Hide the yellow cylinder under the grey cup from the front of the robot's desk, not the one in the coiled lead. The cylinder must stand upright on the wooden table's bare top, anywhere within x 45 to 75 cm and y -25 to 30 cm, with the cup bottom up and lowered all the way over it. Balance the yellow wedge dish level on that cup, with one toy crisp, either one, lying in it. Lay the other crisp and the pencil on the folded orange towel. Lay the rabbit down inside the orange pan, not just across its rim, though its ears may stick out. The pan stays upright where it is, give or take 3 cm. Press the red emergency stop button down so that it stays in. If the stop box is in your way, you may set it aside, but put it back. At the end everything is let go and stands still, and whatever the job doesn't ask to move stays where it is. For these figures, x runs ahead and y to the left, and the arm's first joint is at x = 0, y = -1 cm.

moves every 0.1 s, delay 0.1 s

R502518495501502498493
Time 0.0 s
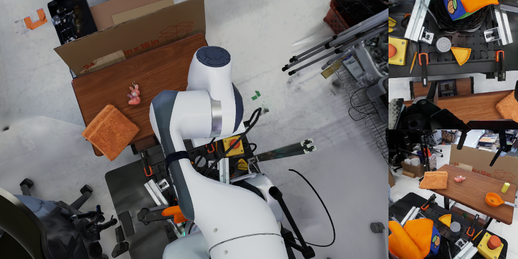C580 R499715281490595470408480467087e521618188

R504535490502504496493
R507561483503506494484
R511579478504508491490
R514589474505509490482
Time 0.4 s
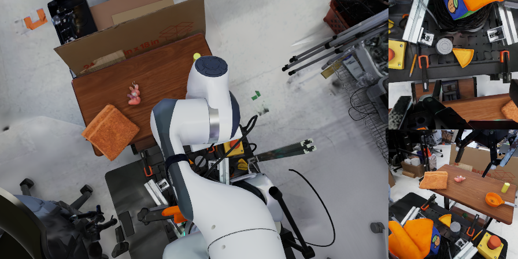C580 R500727278492595471406483470070e521618189

R514593473505509489490
R514592474505509489490
R514591475504509489500
R513577480503508490500
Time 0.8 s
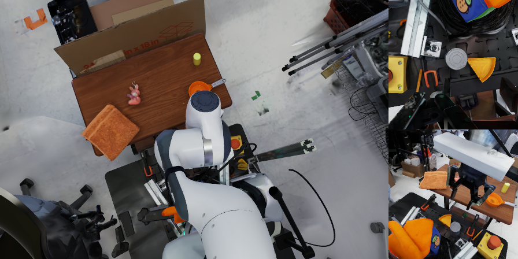C580 R503758269499597476402494479059e518616196

R512564484502506492500
R509540492501504494500
R507521499501503496500
R506508503501502497500
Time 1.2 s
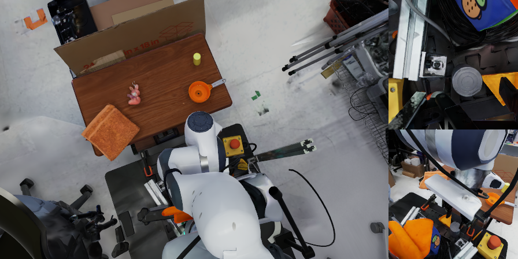C580 R504770265502597476401498483059e515616206

R505502505502501498500
R505499506
R504499505
R503499504
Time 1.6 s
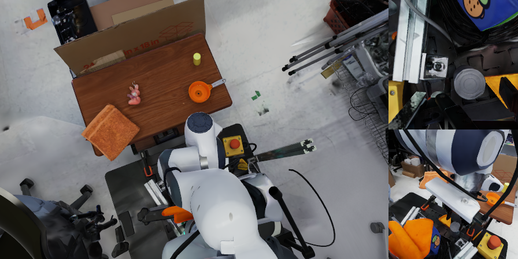C580 R505771266503597477401499484059e514616208

R502499503
hold
hold
hold
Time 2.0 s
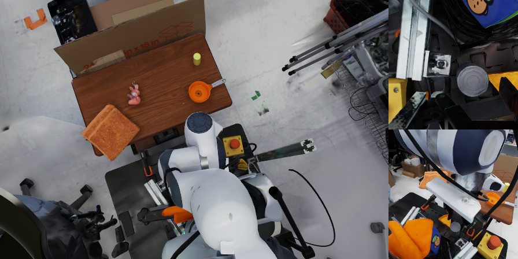C580 R505771266503597478401500484059e514616208

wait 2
R500510500500501500500
R500521500500502500500
R500528499
R500533496
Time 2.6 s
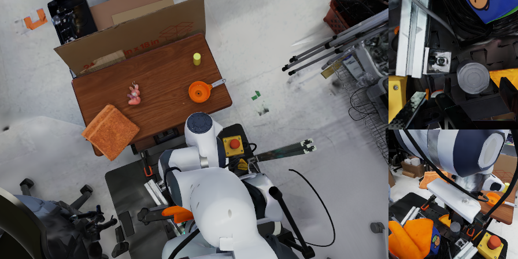C580 R505773267503598479401500485059e513616212

R500529495
R499524496
R498515498
R498509500
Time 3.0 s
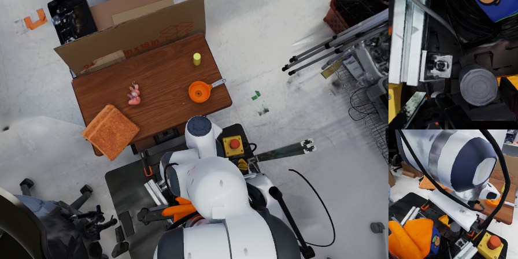C580 R506780266504598479401501485059e511617220

R497505501
R497503501
R497502500499502502460
R497502499499502502460
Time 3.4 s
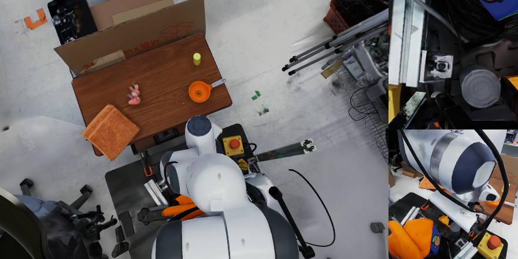C580 R506780266504598478401501486056e511617222

R497502499499500502460
R498502500500499501460
R498502499500499501460
R498502499500499500460
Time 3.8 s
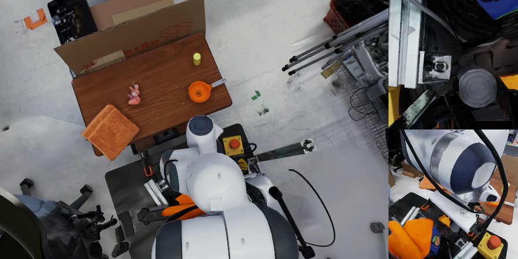C580 R506781267503598478401500487043e510617222

R498502499500499500460
R499502499
R499502499
R500502499
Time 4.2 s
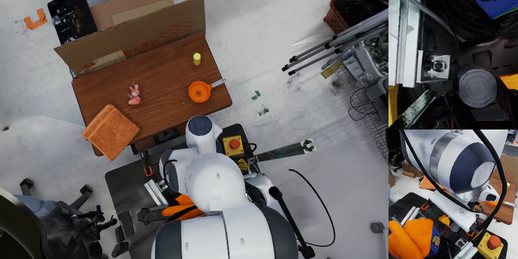C580 R505781267503598478401500486043e510617222

R501502499
R501502499
R501502499
R501502499
R501502499
R501502499
R501502499
R501502499
R501502499
R503488502
R505473505
R506461518500502501490
R507450530501504501490
R506448552503508502490
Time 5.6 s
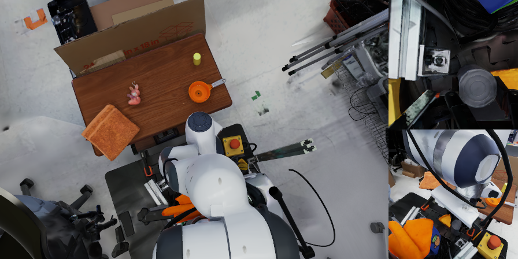C580 R505775271502598478401499487043e511617219

R504450567504512502490
R502457578503515503490
R501463584502517503490
R501471587502518502490
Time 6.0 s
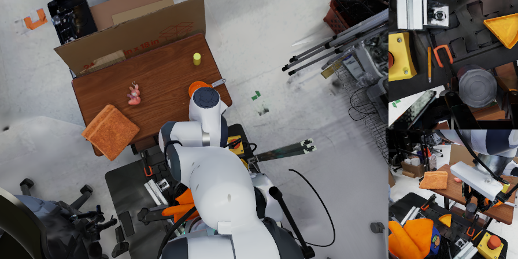C580 R504762293496599486400496498043e512617218

R502478590501519501490
R502484591501519501490
R501487592501519501490
R501490594501520501490
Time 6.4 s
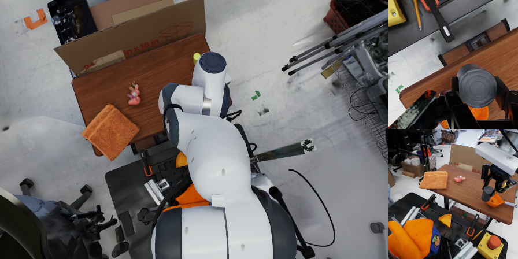C580 R503756320491599493401492515043e509620230

R502492595501520501490
R502495596501519501490
R503498597501519501490
R504502588501518500490
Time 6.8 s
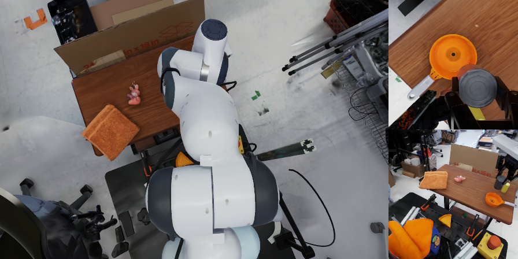C580 R501755347488599500406489531043e505628246

R505506579501517500490
R507513556500513500490
R508518538499509500490
R509512520498506500490
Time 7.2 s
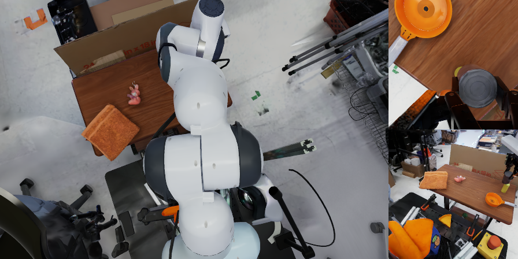C580 R500760366489599504410488542043e503637259

R509503511498504501490
R509494506498504501490
R508490503499503501490
R508490500498503501490
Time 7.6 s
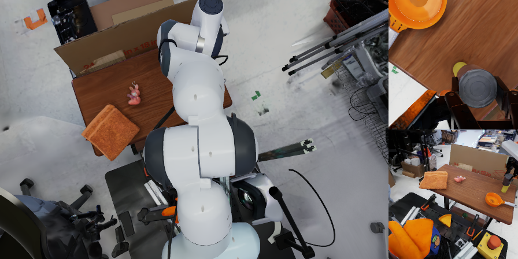C580 R500763369489599504410488543043e502641263

R507490499498503501490
R507491499498502501490
R504493498
R501495498
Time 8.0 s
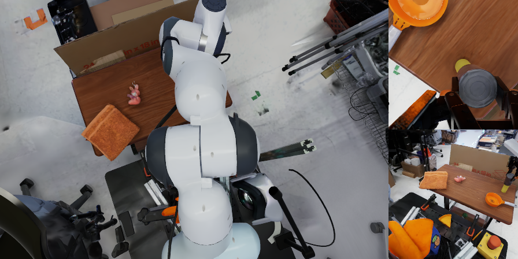C580 R502761370488599503411488545043e503641263

R499497497
R498498497
R498498497
R500498497
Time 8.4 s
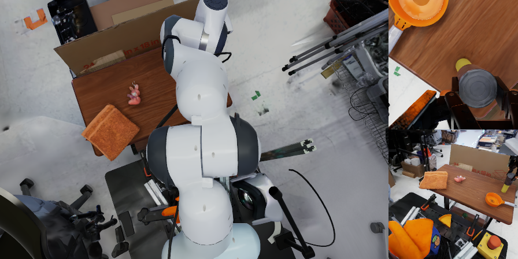C580 R502761370488599503412488545043e503641263

R501499497
R502499497
R502500497
R501501497
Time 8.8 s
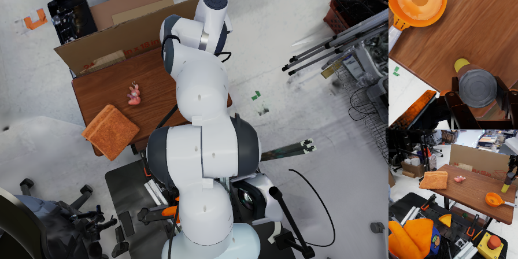C580 R502760370488599503412488545043e503640263

R501501498
hold
hold
hold
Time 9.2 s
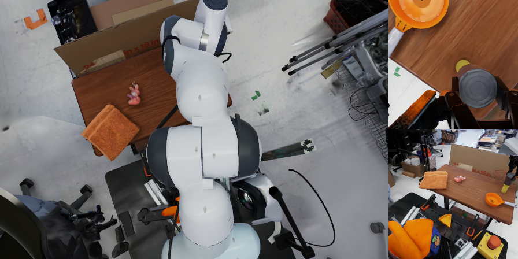C580 R502760369488599502411488545043e503640262

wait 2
R500503501
R500506502
R500507502
R500509504
R500510506
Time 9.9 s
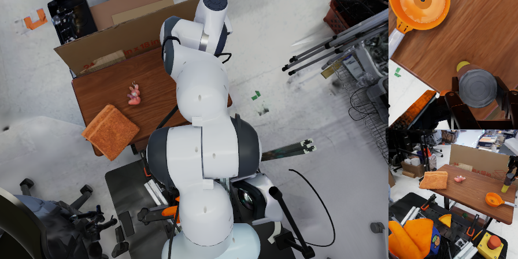C580 R502761368488599502411488545043e503640262

R500510507
R500509511
R500509514
R500509515
R501508515
R501508514
R501508514
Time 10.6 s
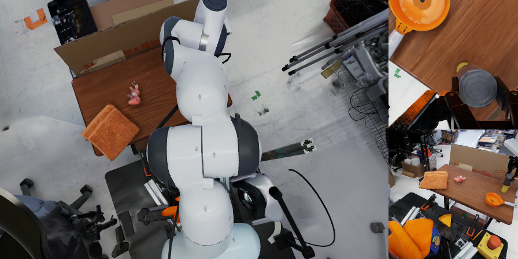C580 R502762368488599501411488545043e504641263

R500508513
R500508513
R500507512
R500506509
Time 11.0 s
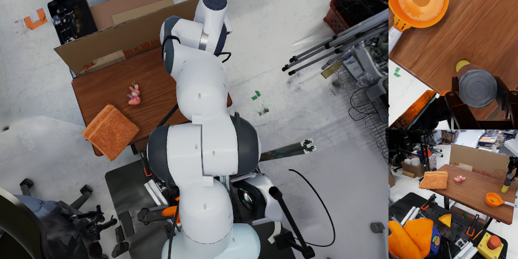C580 R502763370488599502411489545043e503642264

R500503506
R499500502
R499498500
R499497499
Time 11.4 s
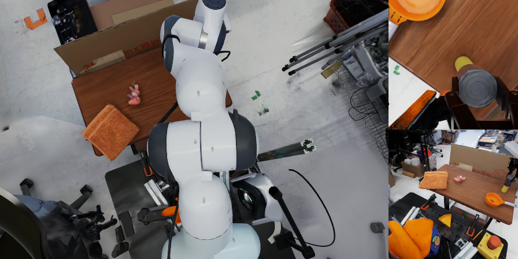C580 R502764372489599502411489544043e503644266

R499498498
R499498498
R499498497
R499498497
R499498497
R499498497
R499498497
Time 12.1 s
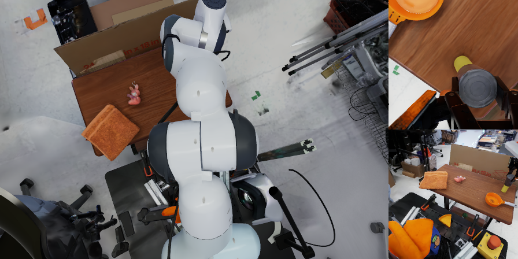C580 R502764372488599503411488545043e503644265

R500498497
R500498497
R500499497
R500500497
R500500498
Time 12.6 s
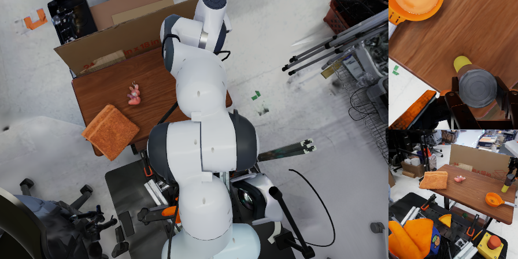C580 R502764372488599503412488545043e503643265

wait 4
R500503501
R500506501
R500508501
R500511502
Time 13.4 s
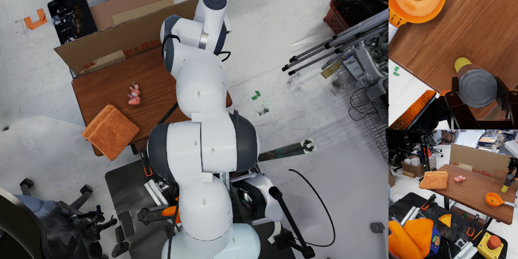C580 R502764371488599502412488545043e503643265

R500513503
R500513504
R500515505
R501516506
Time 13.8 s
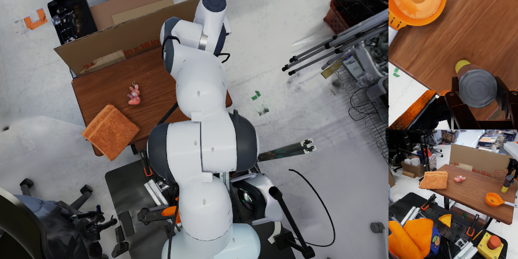C580 R501766371488599502412488546043e503643265

R501516507
R501517508498499499490
R501517508496499499490
R501516510495499499490
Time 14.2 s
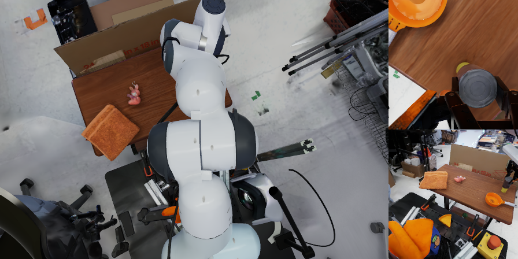C580 R501768370488599502412489546043e503645266

R501515511493499499490
R502515511491500499490
R503515511491500499490
R504515511490501499490
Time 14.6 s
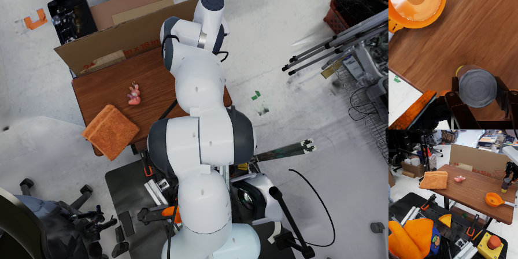C580 R501771371487599496411491545043e503648269

R505516511490501498490
R504516510490501498490
R505517510490500497490
R505517509490500497490
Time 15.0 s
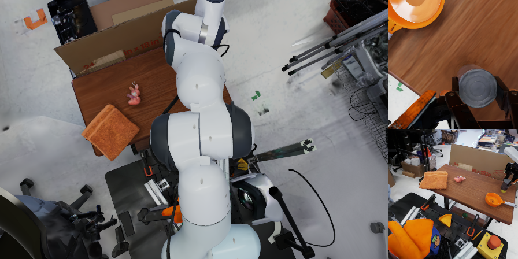C580 R500773372486598489412493546043e503654273

R506516509490500497490
R506516508493500496490
R507517507495500496490
R507516505496500496490
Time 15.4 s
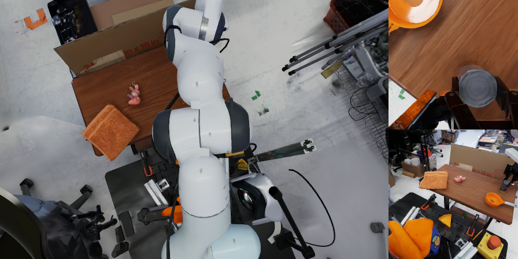C580 R500776373486598483411495546043e503659276

R507516503496500496490
R507515503497500496490
R507515502497500496490
R506515502497500496490
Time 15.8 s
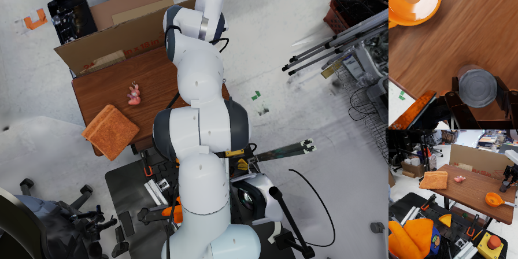C580 R500777373486597483411496546043e503660277

R506515502497500496490
R506515502497500496490
R506515502497500496490
R506515502497500496490
R500500500500500500490
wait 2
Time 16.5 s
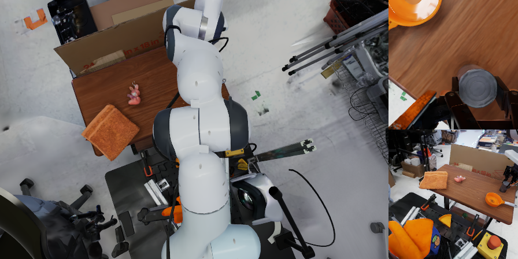C580 R500777373486597482412496547043e503661277

hold
R501503500500500499490
R502506501
R503508501499500498490
R504511501
R505513502498500497490
R506516502498500496490
R506515502498500496490
R506515502498500496490
R506515502498500497490
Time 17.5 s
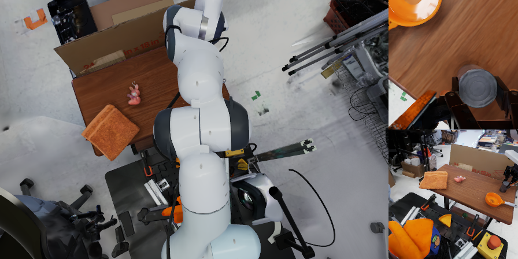C580 R500778373487597482412497547043e503661277

R505515502498500497490
R505515502498500497490
R505515502498500497490
R505515502498500497490
R505515502498500497490
R505515502498500497517
R505515502498500497517
R505515502498500497517
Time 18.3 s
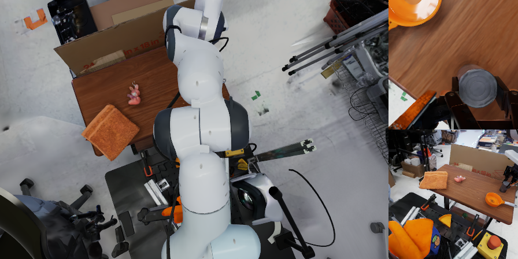C580 R500778373487597481412497547049e503662277

R505513503499500497511
R504506505
R503499506
R502494505
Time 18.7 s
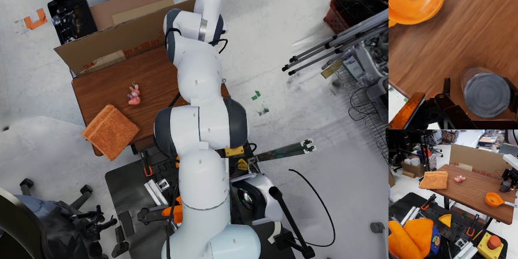C580 R501783373489597480412500547061e503664279

R501493503
R501495500
R501498497
R501499495
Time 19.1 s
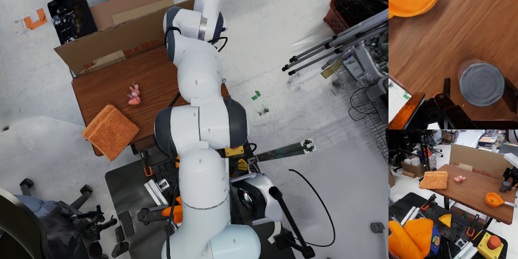C580 R502782375489598481412499547061e503665279

R500499495
R500485495
R500470495
R499455495
R497445495
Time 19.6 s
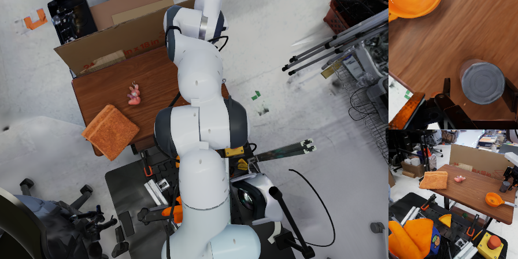C580 R502775374489598481412499547061e503662277

R485442488500496500500
R474445481500493500500
R454452467500488499500
R439457456500484499500
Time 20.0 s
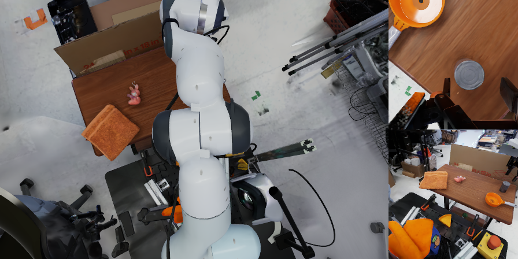C580 R497761373490598481410499543061e502654273

R428467446500480499500
R423474441500478500500
R423487439500477500500
R425498440501477501500
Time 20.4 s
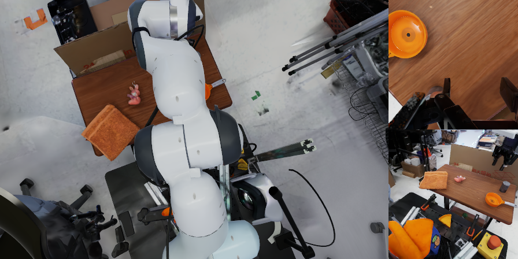C580 R475752360496597478403502525061e494645265

R429515445502477501500
R432528448503478501500
R437540453503479502500
R441547457503480502500
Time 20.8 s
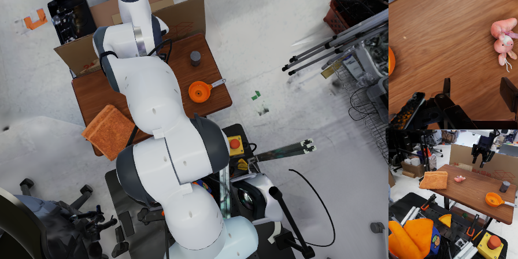C580 R452758344501597477400502505061e487640258

R454543466503483502500
R464538476503486502500
R479525488503491502500
R489514497503494502500
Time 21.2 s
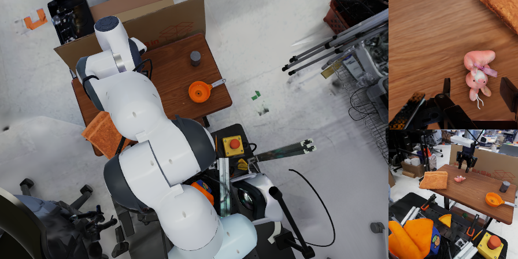C580 R440770334504597478400502492061e482641257

R496506502502496502500
R497503504502497502500
R497502503502497502500
R497502503502497502500
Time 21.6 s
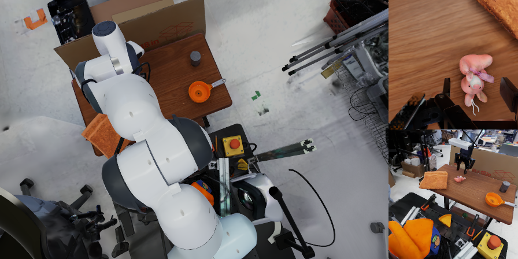C580 R439771334504598479400502490061e482642257

R498502502502498502500
R498502501
R499502499
R499501499
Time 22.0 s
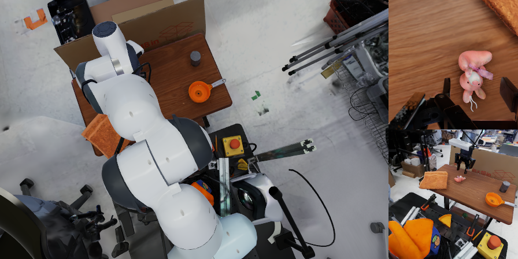C580 R439771335503598480401501489061e482642257

hold
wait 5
R499512501500498500500
R498525503500496501500
R498537504500496501500
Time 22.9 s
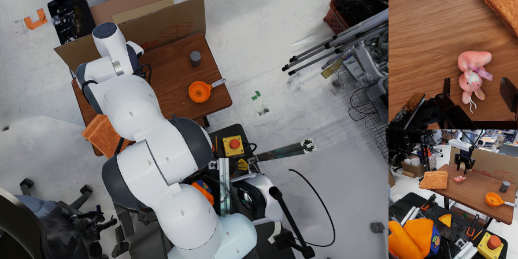C580 R439774335503598481401500487061e481644259

R499545504
R499540504
R498531504
R497517505
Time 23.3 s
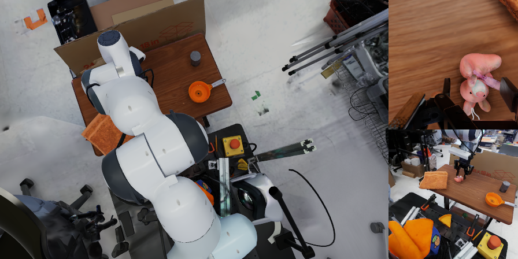C580 R439785334503598481401500485061e480647261

R496507506
R496502507
R496501507
R497502506500500500460
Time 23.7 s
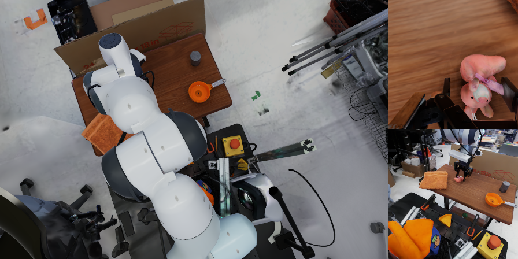C580 R439785335503598481401500485061e479649262

R498503504499500500460
R499503502499500500460
R500503500499500500460
R500501499499500500461
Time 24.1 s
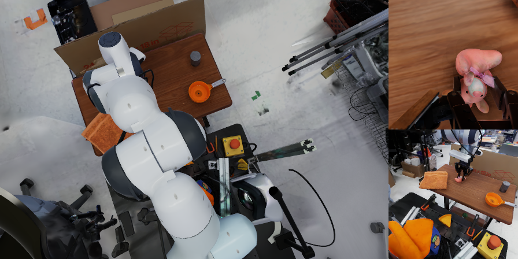C580 R438786336503598482401500485035e479649263

R500500498499501500465
R500499498499501500466
R500499498499501500467
R500499498499500500467
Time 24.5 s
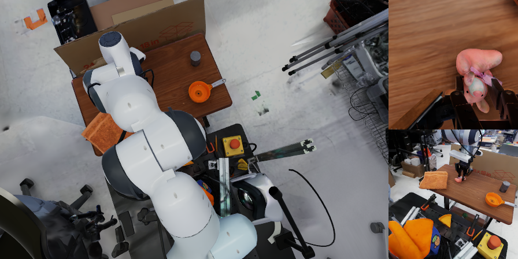C580 R438786336503598481401500485034e479650263

hold
hold
hold
hold
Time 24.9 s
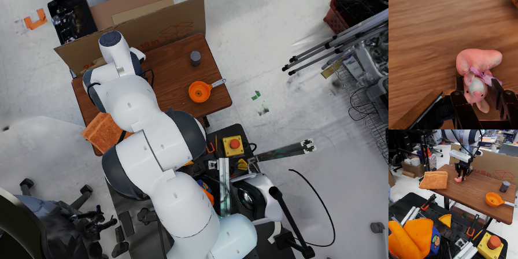C580 R438786336503598480401500485034e479649263

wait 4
R501485500
R502471500
R515459501502500500490
R529451501504500500490
R556455500506500500490
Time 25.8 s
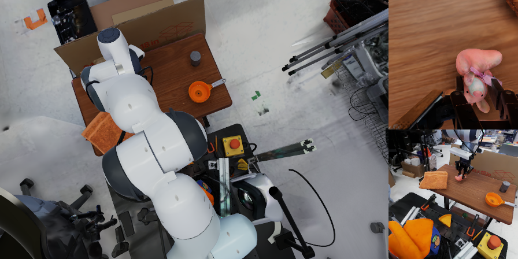C580 R439779338502598481401499485034e481646261

R580461497508500500490
R595472495510500500490
R601479495512500501490
R600487494513499501490
